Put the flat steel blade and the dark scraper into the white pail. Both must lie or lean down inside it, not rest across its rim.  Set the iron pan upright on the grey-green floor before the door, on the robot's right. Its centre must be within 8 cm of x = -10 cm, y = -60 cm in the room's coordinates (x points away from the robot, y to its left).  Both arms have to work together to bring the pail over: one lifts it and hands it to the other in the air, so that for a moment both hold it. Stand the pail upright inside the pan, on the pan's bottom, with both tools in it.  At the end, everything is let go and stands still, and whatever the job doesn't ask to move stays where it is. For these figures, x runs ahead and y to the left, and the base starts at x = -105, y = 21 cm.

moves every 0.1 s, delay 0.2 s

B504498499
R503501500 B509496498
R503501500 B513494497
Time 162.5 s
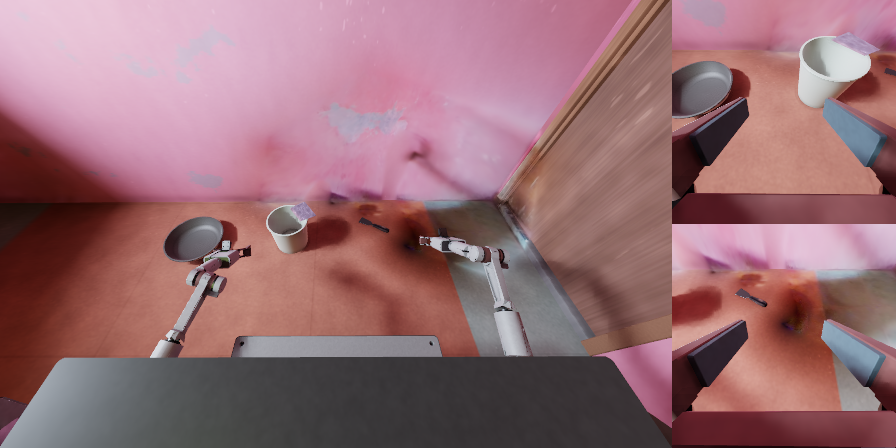C550 R602699394499571570600501500078e609651250 L401700383499565576600500502078e398653234 E500550

B516492496
B517492496
B517492496
B518492496
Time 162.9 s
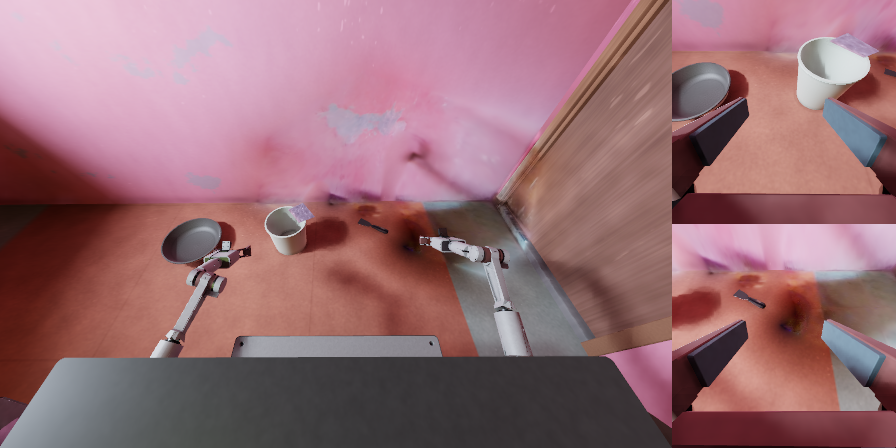C550 R599698398499571570600501501078e606651254 L398700386498565576600500503078e395653237 E500550

B518492496
B518492496
B518491496
B517491496
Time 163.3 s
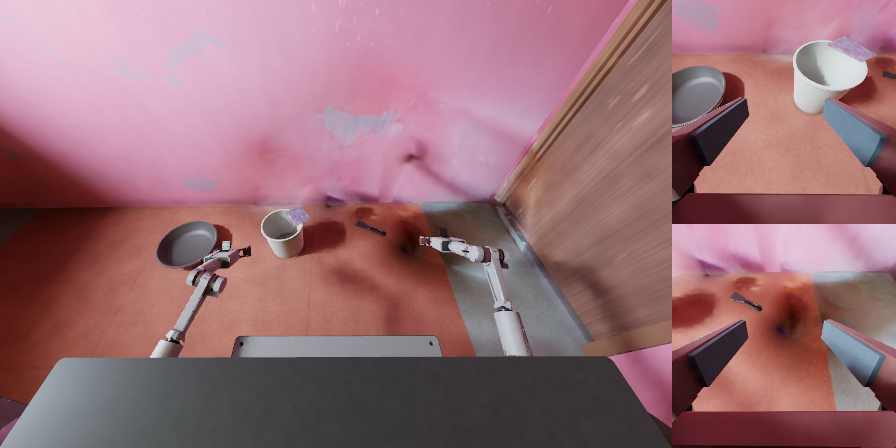C550 R600697402499571570600501501078e607649258 L399698391498565576600500502078e396651242 E500550

B517491496
B517492496
B517492496
B518492496
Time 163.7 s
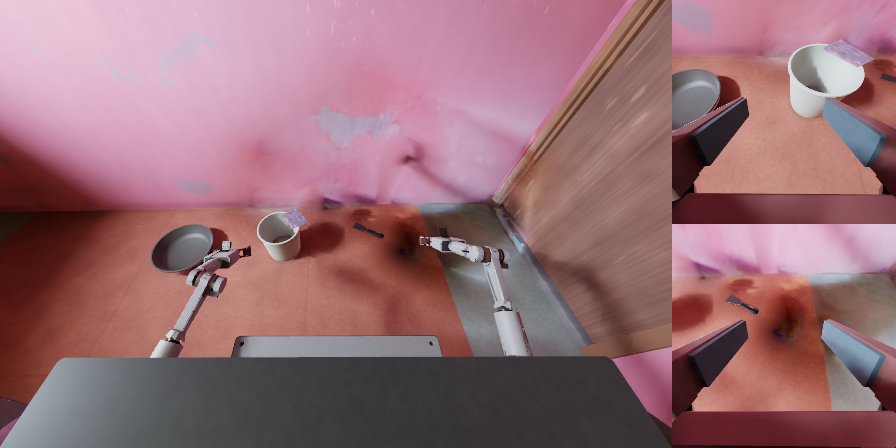C551 R599702395500571570600501500078e605654251 L398703386499565576600500502078e394656236 E500550

B518492496
B518492496
B517491496
B517491496
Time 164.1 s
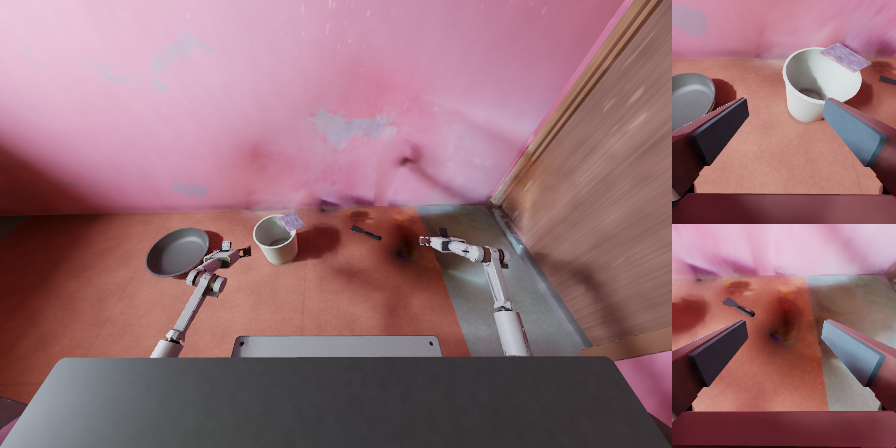C550 R602700398499571570600501501078e609652254 L401701387498565576600500502078e399655238 E500550

B517491496
B518492495
B518492495
B518492496
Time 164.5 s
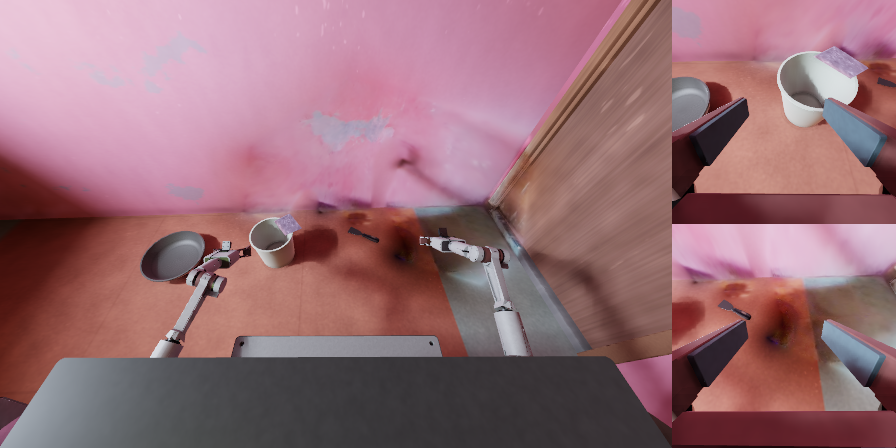C550 R597700398499571570600501501078e603652254 L395701387498565576600500502078e393654238 E500550

B517492496
B517492496
B517492496
B517492496
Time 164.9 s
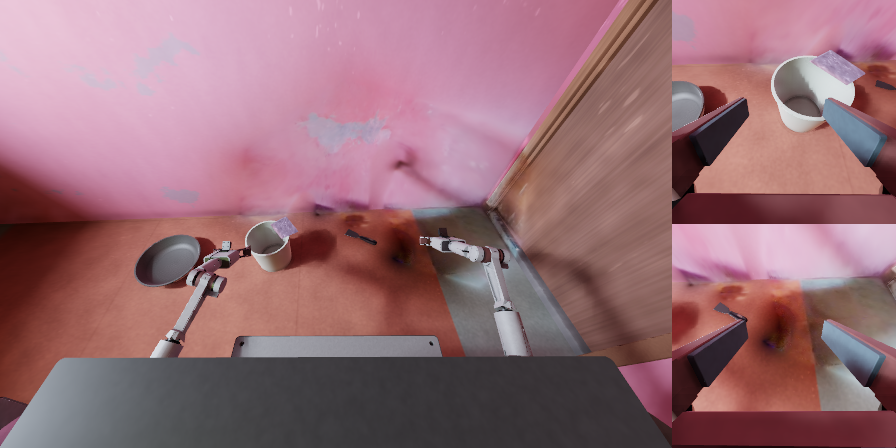C551 R600701393499571570600501501078e607654248 L399702381498565576600500502078e397656232 E500550

B518491496
B518491496
B518491496
B518492496
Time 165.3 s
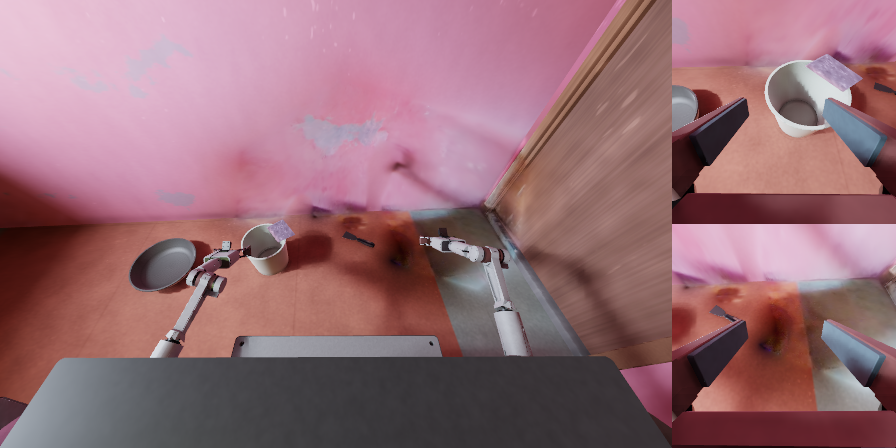C550 R600698394500571570600501500078e606650250 L398699384499565576600500502078e395652235 E500550

B517492496
B517492496
B517492496
B518492495
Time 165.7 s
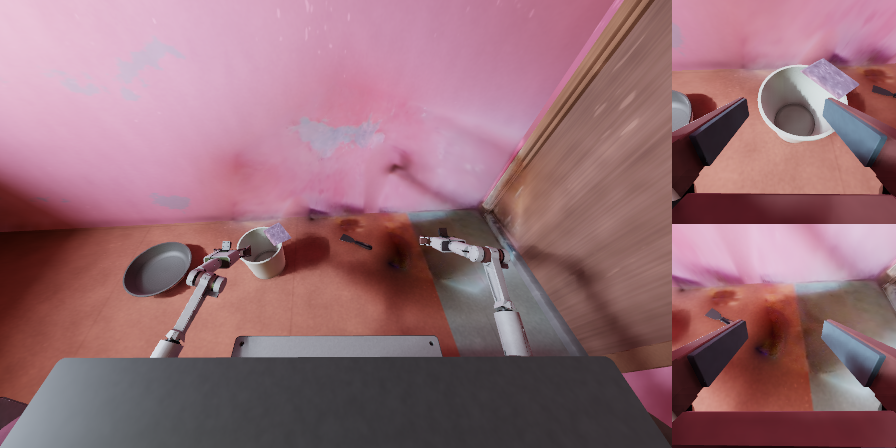C550 R600700397500571570600501500078e606652253 L399701388499565576600500501078e395655239 E500550

B518492495
B518491496
B517491496
B517491496
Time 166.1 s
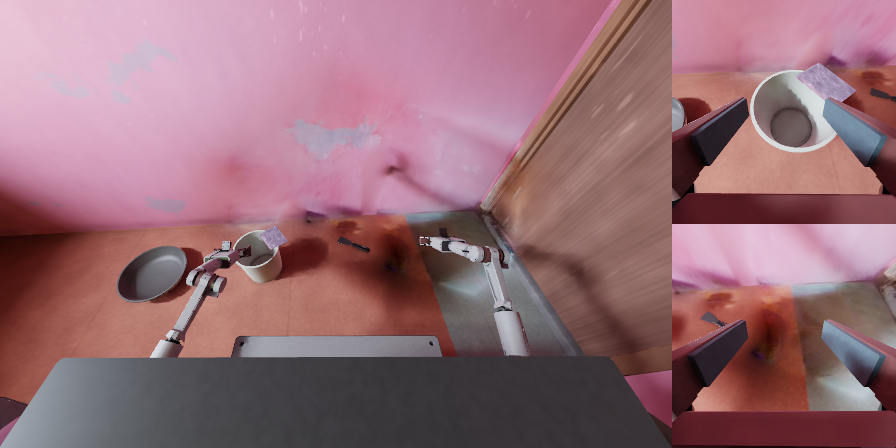C550 R599703400499571570600501500078e606655256 L398704390499565576600500502078e395657241 E500550

B517492496
B518492496
B518492496
B518492496
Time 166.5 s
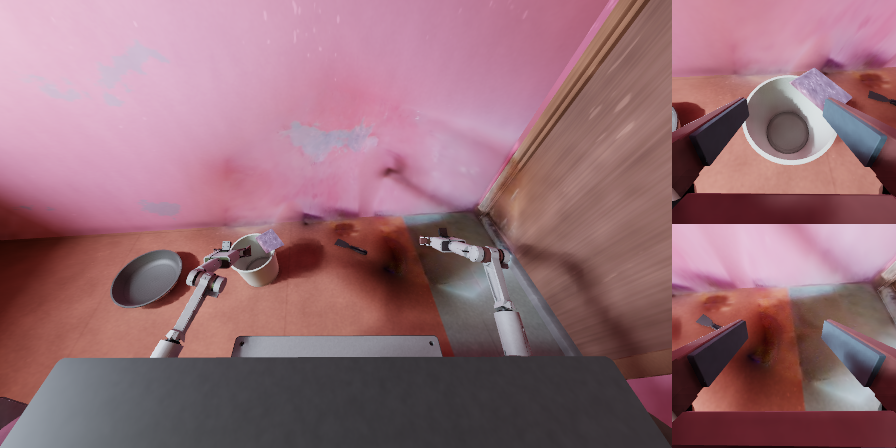C550 R603700397499571570600501501078e609652253 L401701386498565576600500502078e398654237 E500550

B518492496
B517492496
B517492496
B517491495
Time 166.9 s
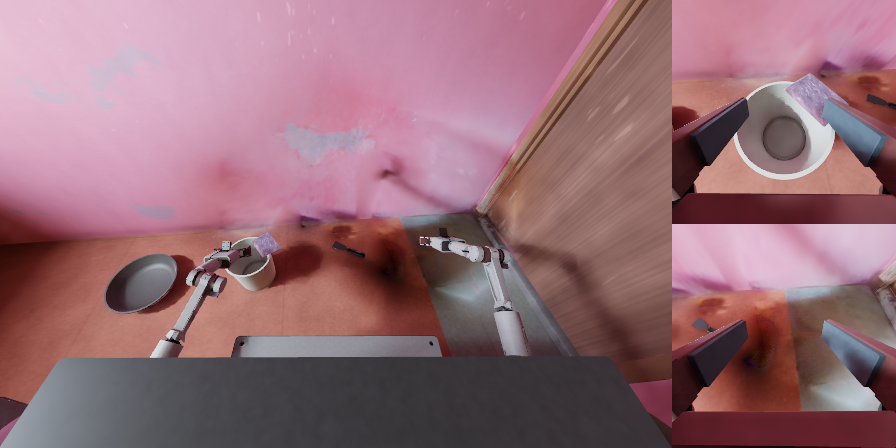C550 R599699399499571570600501501078e606652255 L398701388498565576600500502078e395654239 E500550

B517491496
B518491496
B518492496
B518492496
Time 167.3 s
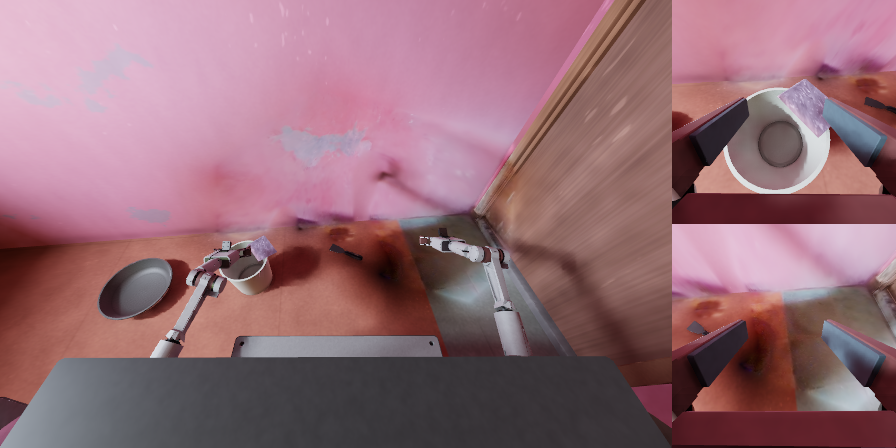C551 R599700397499571570600501501078e606653252 L398702385498565576600500503078e395655236 E500550

B518492496
B517492496
B517492496
B517492496
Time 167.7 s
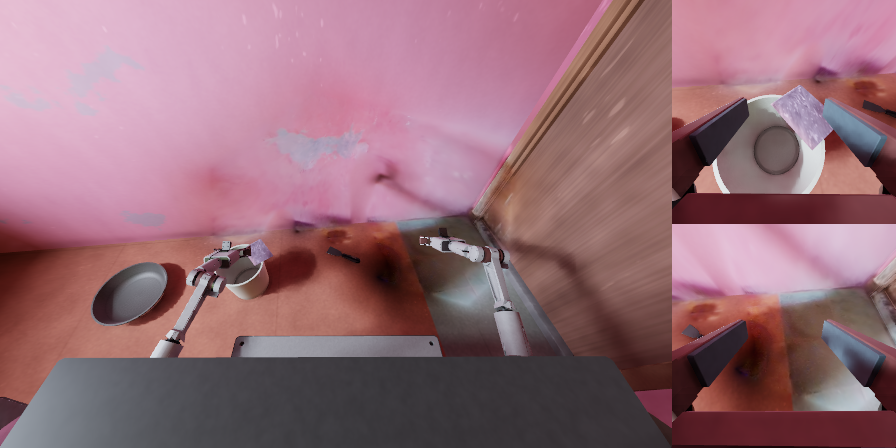C550 R600698398500571570600501500078e605650253 L398699388499565576600500501078e394652239 E500550

B517492495
B518492495
B518492496
B518492496
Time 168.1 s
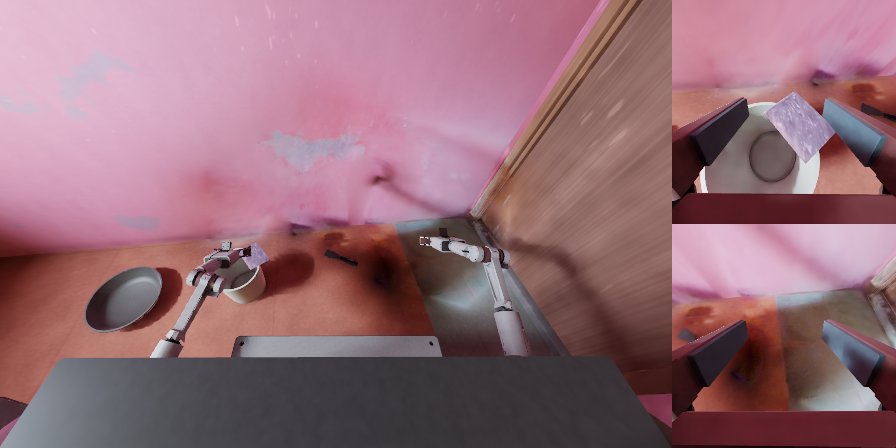C550 R592700396500571570600501500078e598653252 L391702387499565576600500501078e387655238 E500550

B518491496
B517491496
B517491496
B517492496
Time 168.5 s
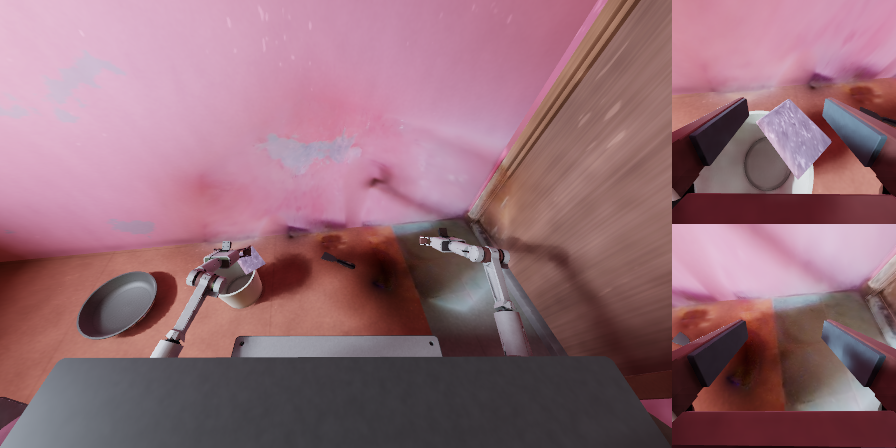C551 R598701395499571570600501501078e604653251 L397702384498565576600500502078e394656235 E500550

B517492496
B518492496
B518492496
B518492496
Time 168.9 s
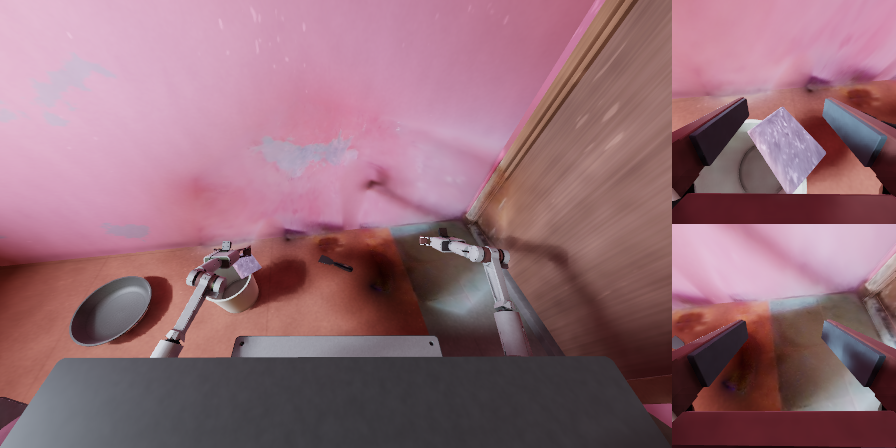C550 R600699398499571570600501500078e606652254 L399701388499565576600500502078e396654239 E500550

B518492496
B517492496
B513494497
B508496498
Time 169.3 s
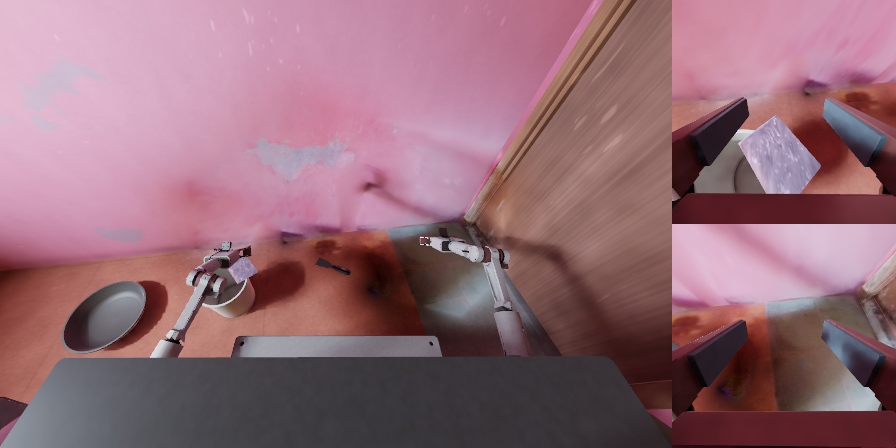C550 R599703401499571570600501501078e605655256 L397704390498565576600500502078e394657241 E500550

B504497499
hold
hold
hold
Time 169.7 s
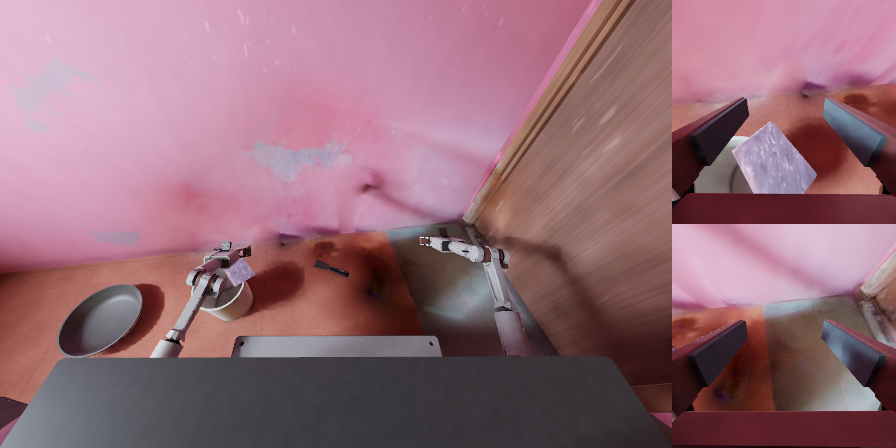C550 R602697395499571570600501501078e608650251 L401699384498565576600500502078e398652235 E500550

hold
L499500500e500500500
L496500499500499502500e500500499
L491501498501499504500e500500496
L486502497501499505500e499500495
L482502495501498507500e499500494
L480501494501498509500e500500492
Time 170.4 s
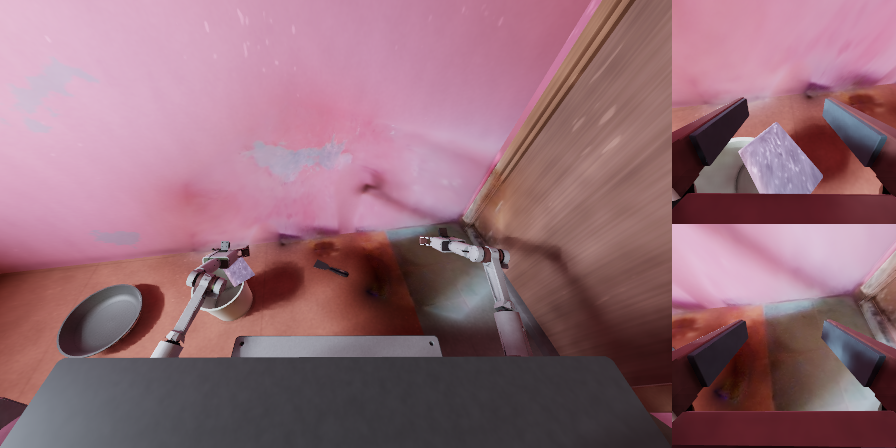C550 R602697395499571570600501501078e608650251 L398698384495565576600504503078e398652234 E500550

L478501492501498510500e500500491
L477499492502498511500e499500490
L476499491502498512500e499499489
L476497491502498513500e499499488
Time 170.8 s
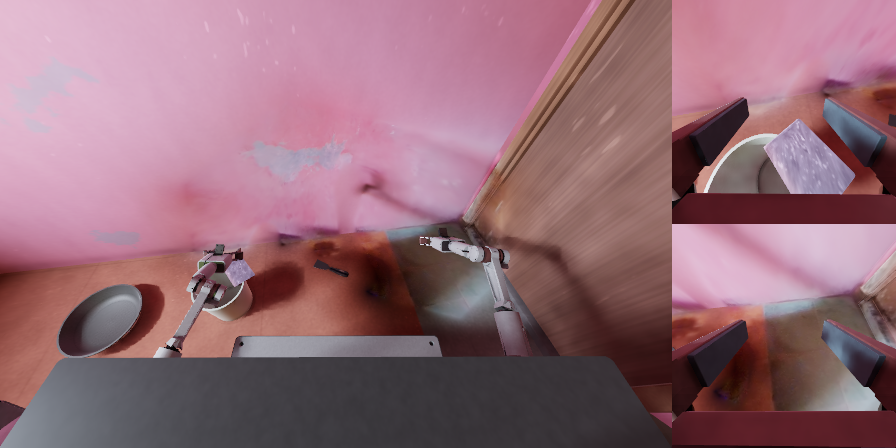C550 R602697395499571570600501501078e608650251 L389698381483561577598518506078e398652231 E500550

L478495490503499514500e499499487
L481493489503501516500e498499485
L483493489502502516500e498498484
L487492489503502516500e499498485
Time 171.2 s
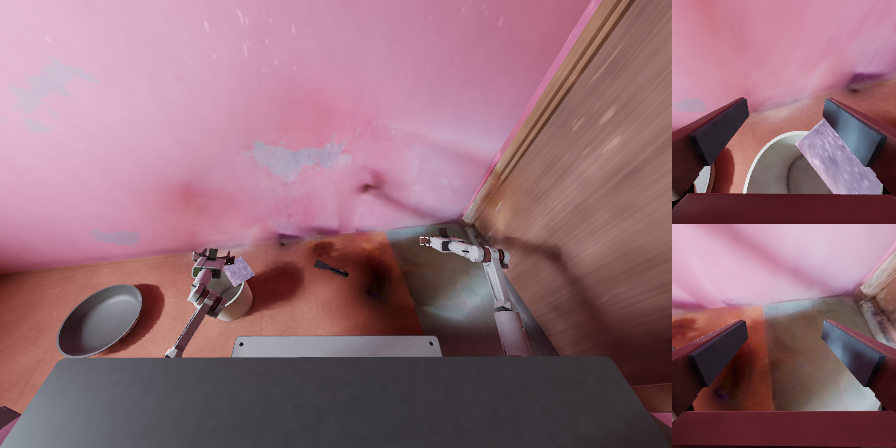C550 R602697395499571570600501501078e608650251 L379696377470553579592539509078e397651225 E500550

L491490489503503517500e499498484
L497492489502505517500e499497483
L501492489502506517500e498497483
L506494488502507517500e498497482
